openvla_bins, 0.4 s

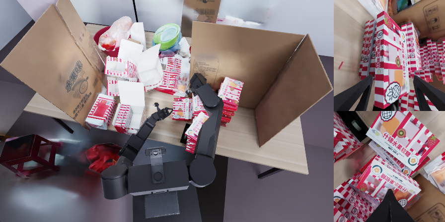R 213 -117 1342, -8 56 82, -55 -71 43, 0. L 24 4 1428, 73 -29 61, 50 -38 -78, 62. Camera 1390, -2 -50 -86

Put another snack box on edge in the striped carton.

128 128 128 128 128 128 1 150 136 139 127 130 131 160
